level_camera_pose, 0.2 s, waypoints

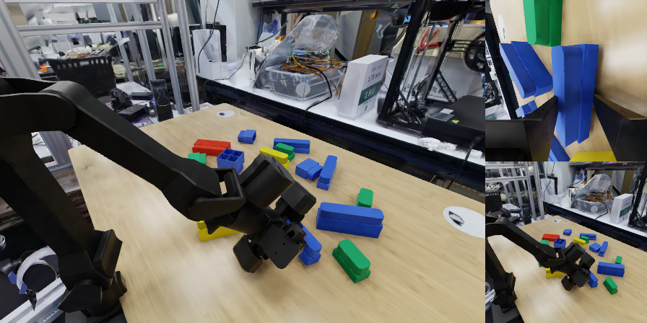R 87 386 308, 63 71 30, -64 70 -31, 42. Camera 414, -2 55 84, 100 4 0
R522596327563571530436570469042

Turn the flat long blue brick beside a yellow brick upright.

R519596326563571530436570469053
